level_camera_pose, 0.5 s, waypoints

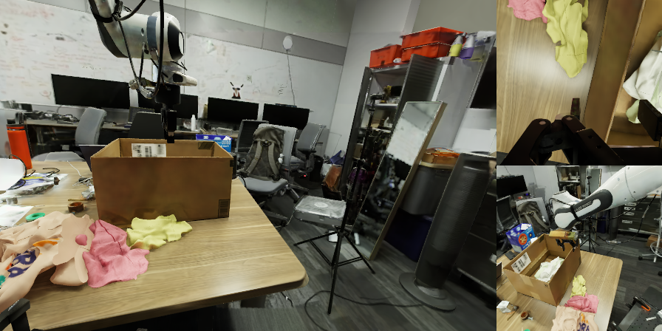R -251 122 670, 1 100 0, -49 1 87, 58. Camera 450, 2 27 96, 100 -9 0
R437531418501600500451501587058

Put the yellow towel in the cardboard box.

R439560396500600505449496586051
